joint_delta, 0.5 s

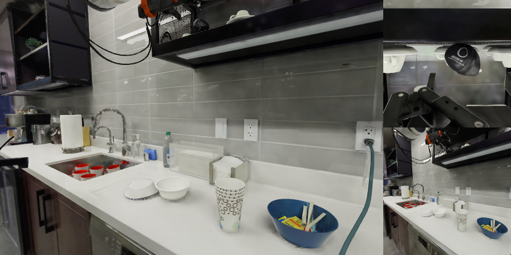R joints 6 -22 -2 -110 6 165 -6, 624 46 704, 97 11 -22, -11 99 0, 88. Camera 103 -424 372, 74 67 -10, 67 -74 -1

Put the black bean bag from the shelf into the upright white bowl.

R506600495581507519495500
